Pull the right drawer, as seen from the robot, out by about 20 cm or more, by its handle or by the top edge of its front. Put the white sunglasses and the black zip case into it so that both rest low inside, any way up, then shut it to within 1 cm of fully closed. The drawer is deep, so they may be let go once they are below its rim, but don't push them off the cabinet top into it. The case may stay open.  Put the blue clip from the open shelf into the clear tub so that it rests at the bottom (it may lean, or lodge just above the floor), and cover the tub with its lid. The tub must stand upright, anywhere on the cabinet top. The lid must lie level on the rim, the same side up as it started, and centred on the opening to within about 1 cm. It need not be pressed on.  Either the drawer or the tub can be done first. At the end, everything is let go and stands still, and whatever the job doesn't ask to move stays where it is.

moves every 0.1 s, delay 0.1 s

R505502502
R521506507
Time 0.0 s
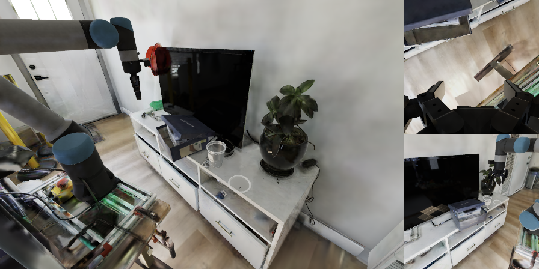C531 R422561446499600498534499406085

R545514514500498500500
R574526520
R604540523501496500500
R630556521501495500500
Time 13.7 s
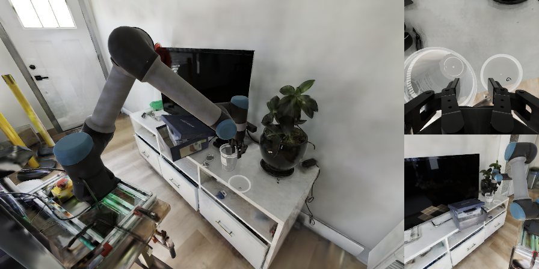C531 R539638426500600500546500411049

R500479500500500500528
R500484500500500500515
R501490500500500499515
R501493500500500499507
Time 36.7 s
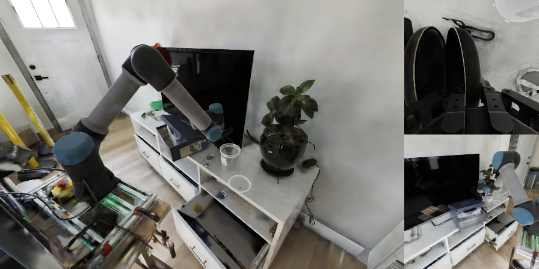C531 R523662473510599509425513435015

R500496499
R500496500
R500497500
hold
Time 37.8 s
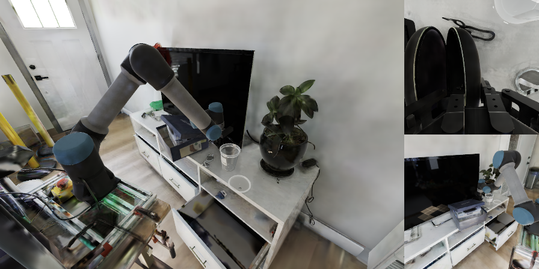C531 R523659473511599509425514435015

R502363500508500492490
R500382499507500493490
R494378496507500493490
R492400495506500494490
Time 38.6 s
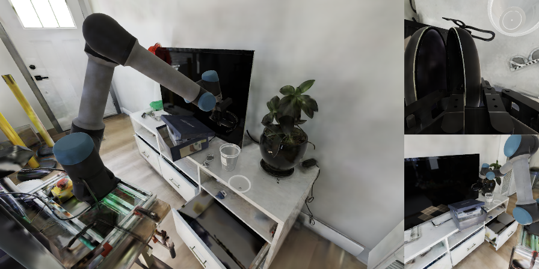C531 R523614473520596518427527437015

R499495499
R499498500
hold
hold
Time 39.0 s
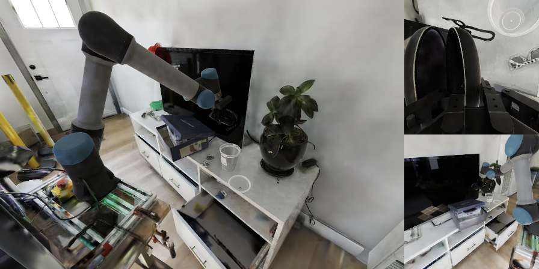C531 R522612473521596518427527437015

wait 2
R503503492
R510509470499500501490
R518518436498499502490
R525528396497499504490
R526538359497498506490
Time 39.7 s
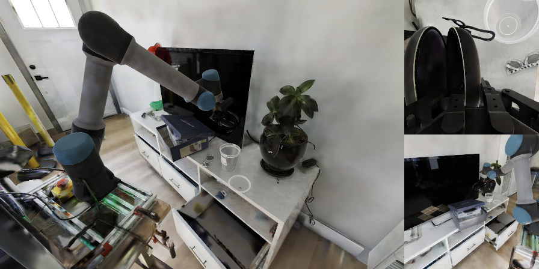C531 R524614466520597517427526437015

R520531380497498505490
R512536360498498506490
R506526397499498504490
R498531375500498505490
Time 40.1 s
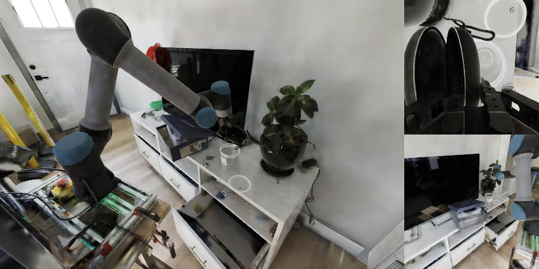C531 R529622435515598515427521435015

R487535359501498505490
R487528384501498504490
R476531374502498504490
R466530376503498504490
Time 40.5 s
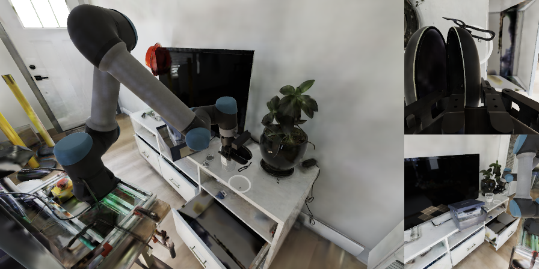C531 R528630405510598515427518434015

R471523404503499503490
R466523407504499503490
R467519421504499502490
R471516437503499501490
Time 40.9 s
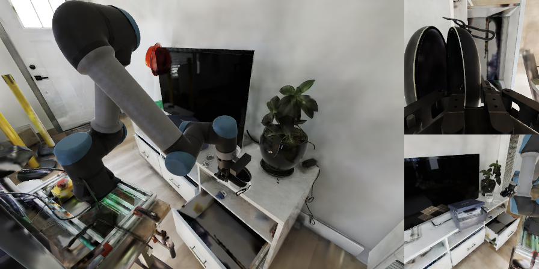C531 R521636380507598517428517433015

R479511456
R487506473
R493503486
R497501493
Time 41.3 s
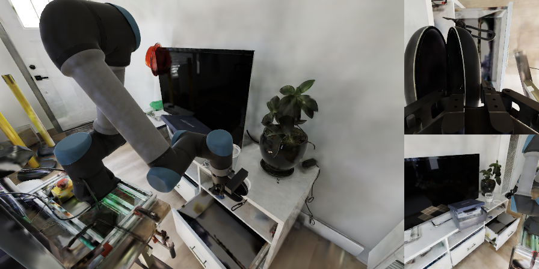C531 R515639368506598519428517433015

R499500497
hold
hold
hold
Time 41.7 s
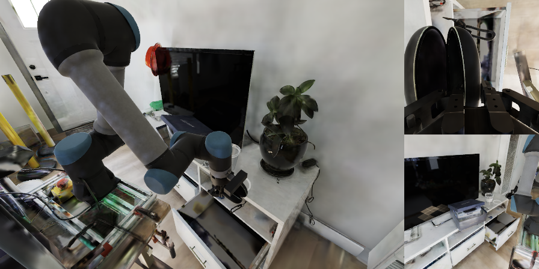C531 R514640366506598519428518433015

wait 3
R502503500500499501490
R506512499501496501490
R513525497502491501490
R520544496503484502490
R526564495505478503488
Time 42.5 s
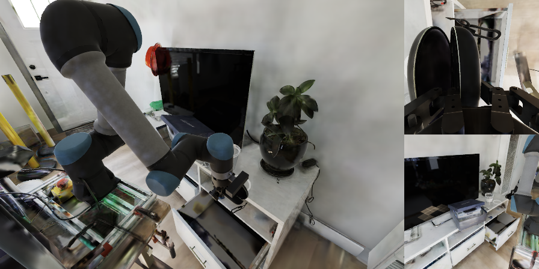C531 R516642366505598520430518431012

R529584495506472503489
R530604497508468503490
R527623500510464502493
R519600502508471502500
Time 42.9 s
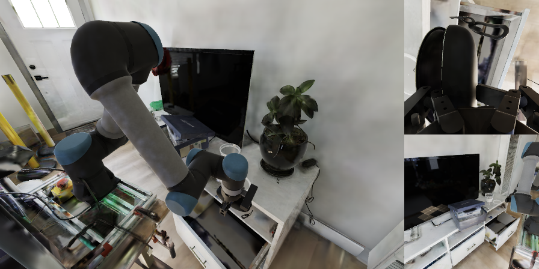C531 R523659364499597525446520419004

R512612505509470501500
R505622509511468501500
R501599508509475501496
R495613512510472500496
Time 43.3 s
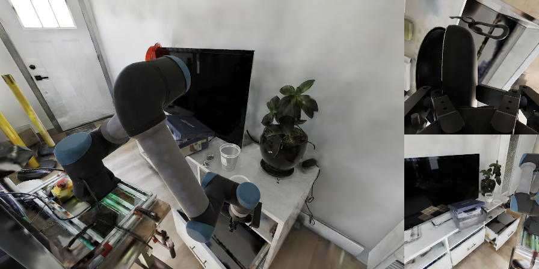C531 R527685364491595531468527409004

R486623516512470500496
R486600515510476500496
R479609518511475500496
R472611521512475499496
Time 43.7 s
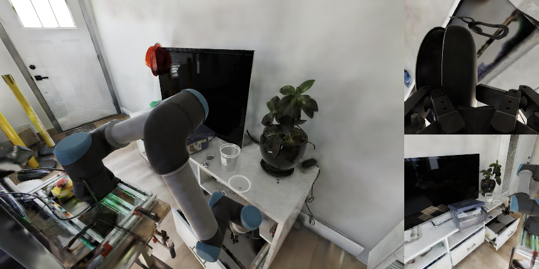C531 R525711367484592536489534407004

R466614524512474499496
R463609525512476498496
R464594524511479499496
R470572520509484499496
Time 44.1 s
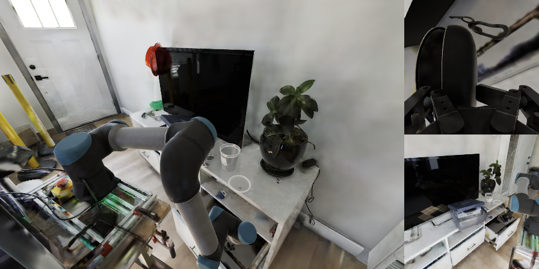C531 R519737371477589540508543410004

R478548514506490500496
R485529510503494500496
R490516507502497500496
R493509505
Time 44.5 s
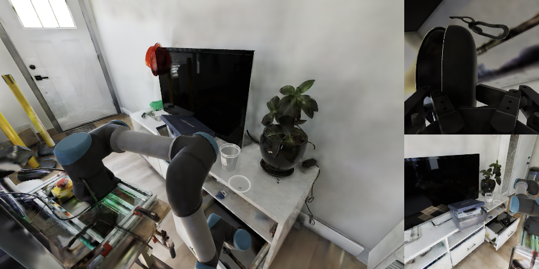C531 R514750374474586543518548414004

R495506504
R496505503
R497504503
R498502502
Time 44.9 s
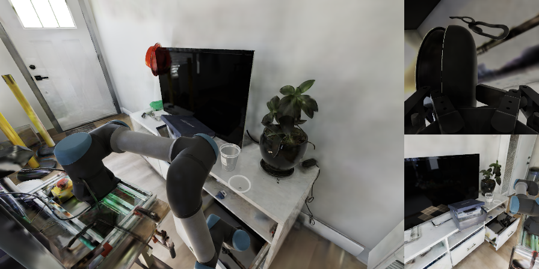C531 R513751375473586543518548415004

hold
hold
hold
hold
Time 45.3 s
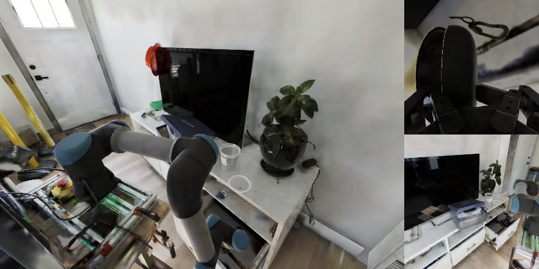C531 R512752376473586543519549415004

hold
R501501499501500501496
R501502499
R501503499503500501496
R500503500503500501496
R500504500504501501496
R499504499504501501496
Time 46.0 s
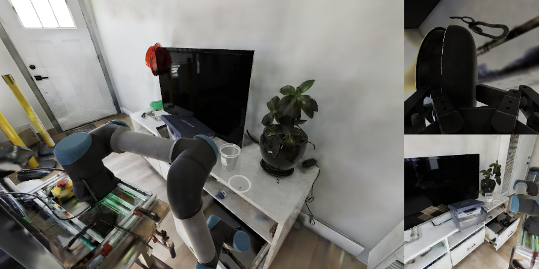C531 R513752376472585545518550416004

R499504499504501501496
R499504499504501501496
R500505499504501502496
R500505499504501502496
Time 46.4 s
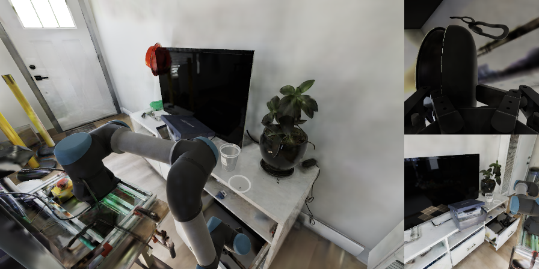C531 R513753376472583548518553417004

R500505499504501502496
R500504498504501501496
R499503498503501501540
R499502498502501500540
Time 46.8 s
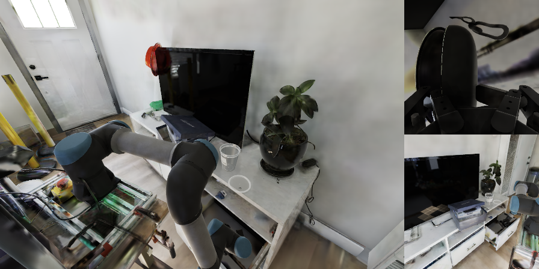C531 R513754376471581550516556419004

R499502498501501500540
R499501498501500500540
R500501499500500500540
R500500499500500500536
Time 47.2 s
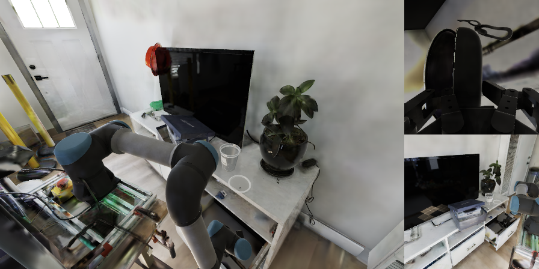C531 R513755376471581552516557420037

R500500499500500500523
R500500500500500500522
R500500500500500500515
hold
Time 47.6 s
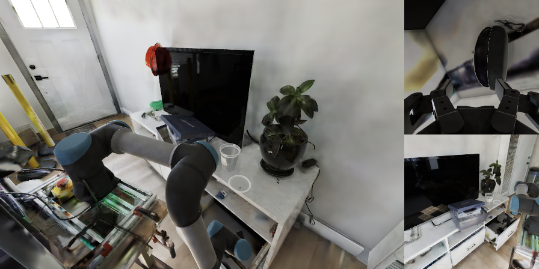C531 R513755376471581552516557420064

hold
hold
hold
hold
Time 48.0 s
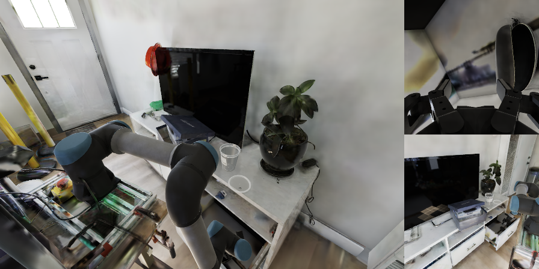C531 R513755376471581552516557420066

hold
hold
hold
hold
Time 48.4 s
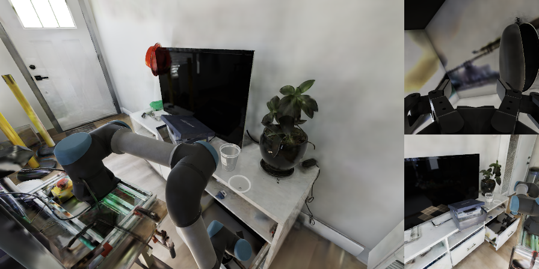C531 R513755376471581552516557420066

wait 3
R502495501
R506481503499499498500
R512458508499498495500
R518430513498497492500
R522402520498496489500
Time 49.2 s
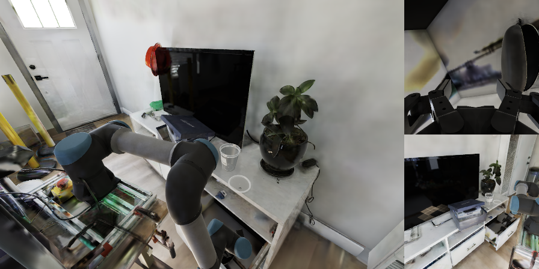C531 R513751377472581551517557420066

R520378528498495486500
R515398524498496488500
R508385531499496486500
R498375539499495485500
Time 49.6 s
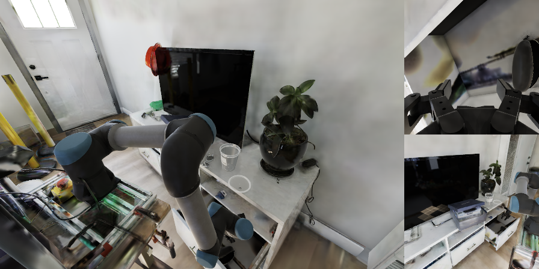C531 R518727382478584549525554419066

R496398532499496487500
R486386540499495485500
R474380546499494484500
R477404538499495487500
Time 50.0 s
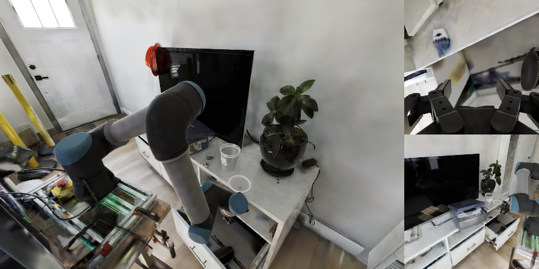C531 R516701390485587548533550420066

R466398543499494486500
R457400545499494486500
R448401547500494485500
R444408546500494486500
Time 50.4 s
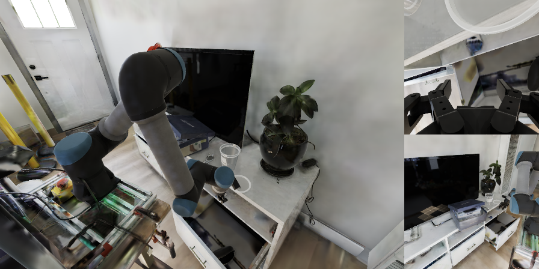C531 R509676401493588547542545421066

R447423540500495487500
R458443531500496490500
R472463520500497493500
R484478512500498496500
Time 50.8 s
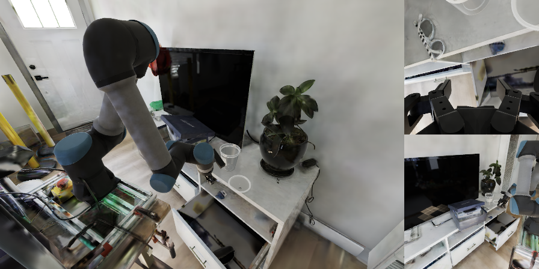C531 R497658410500588547550540423066

R492488506
R496493503
R499495501
R500497501
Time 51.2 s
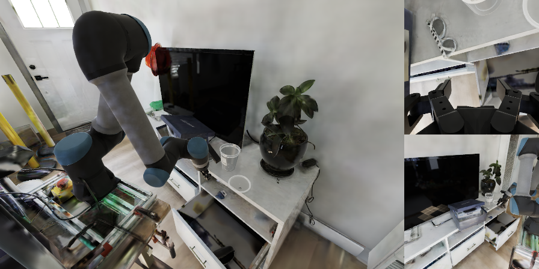C531 R493654412501588547551539424066

R500497500
hold
hold
hold
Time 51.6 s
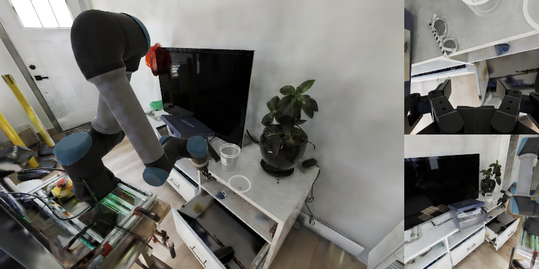C531 R493653413502588547552539424066

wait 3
R502504507498496497500
R508512527493485490500
R513520555487472481500
R516526582482460473500
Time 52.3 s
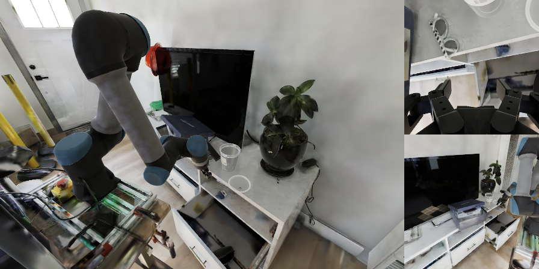C531 R494654415503589545556536426066

R514526597480456469500
R509522590483461472500
R505515567488472479500
R502509543493483487500
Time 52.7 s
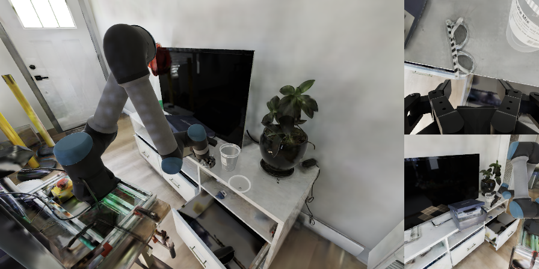C531 R498659434511594533583510445066

R500506524497491493500
R500504512499495497500
R500503505
R500502502
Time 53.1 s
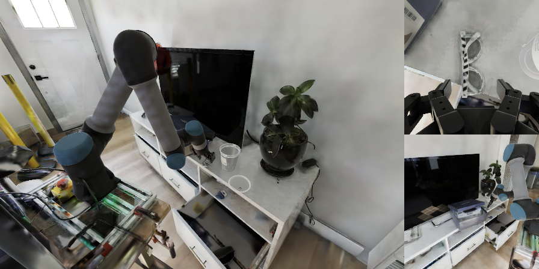C531 R498661442515594531589501455066

R500502501
hold
hold
hold
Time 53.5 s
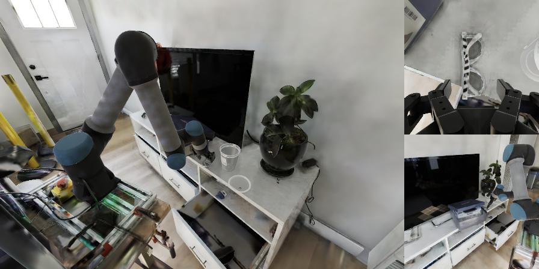C531 R498661443515594531590500456066

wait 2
R500505500
R499509501
R499509501
R500512503
R501513504
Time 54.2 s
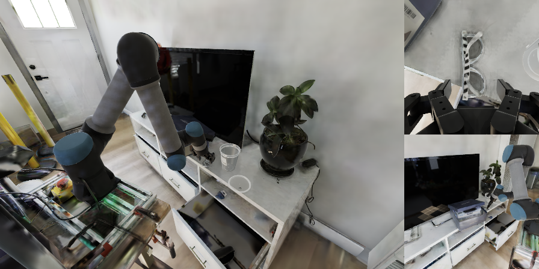C531 R498663443515594531590501456066

R502514504
R502514505
R502513504
R502512504
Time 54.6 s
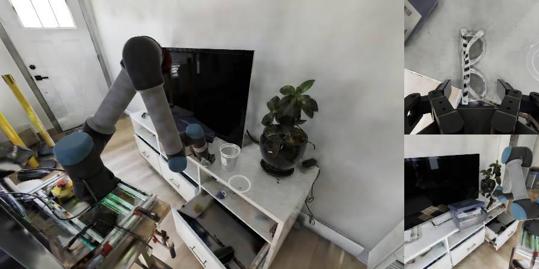C531 R498666444515594531590501456066

R502510503
R501507502499499499460
R501505502499499499460
R500503501499499499460
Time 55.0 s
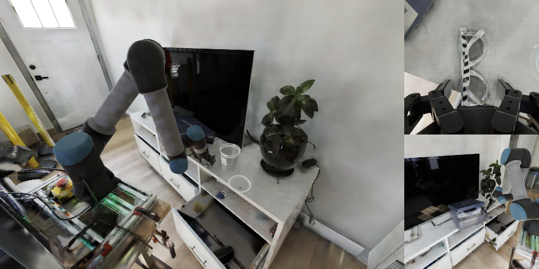C531 R498669445515594531590501456066

hold
R500501500500500500460
R500500500500500500461
R500500500500500500463
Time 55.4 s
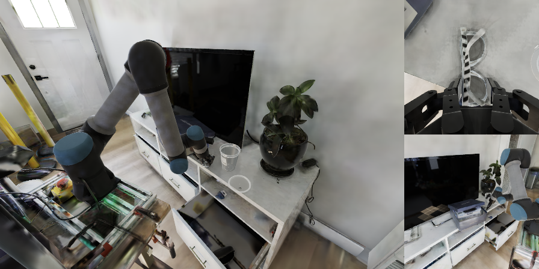C531 R498669445515594531590500456037

R500500500500500500463
R500500500500500500463
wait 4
R500495500
R500489500
R500484500
R500479500
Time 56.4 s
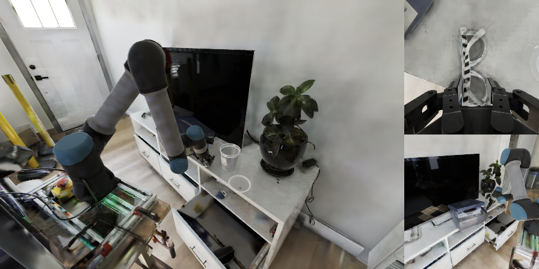C531 R498668445515594531590500456037

R500482500
R500486500
R500491500
R500494500
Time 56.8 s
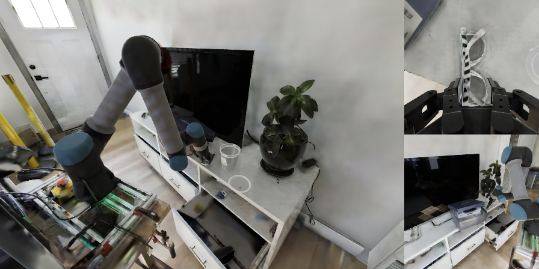C531 R498665445515594531590500456037

R500496500
hold
hold
hold
